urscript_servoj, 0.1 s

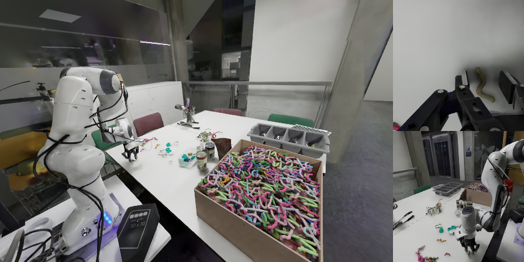R joints 24 25 21 -138 -26 159 -29, 314 363 18, -1 -1 -100, -99 -14 1, 41. Camera 6 -647 641, 66 63 -41, 66 -74 -7
servoj([0.4199, 0.4286, 0.3705, -2.4074, -0.4541, 2.7775, -0.5132])
rq_move(135)

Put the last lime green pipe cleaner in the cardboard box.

servoj([0.4367, 0.4532, 0.3524, -2.3966, -0.4719, 2.8037, -0.4966])
rq_move(136)
